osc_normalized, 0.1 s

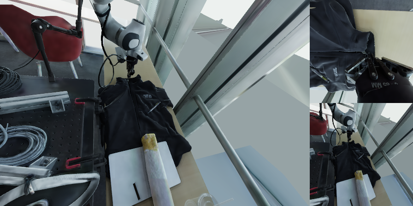R 531 427 61, 0 -1 -100, -7 100 -1, 9. Camera 374 -249 580, 40 58 -71, 92 -24 32

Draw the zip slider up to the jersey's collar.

[-0.001, 0.017, 0.013, 0.012, -0.004, 0.015, -0.12]
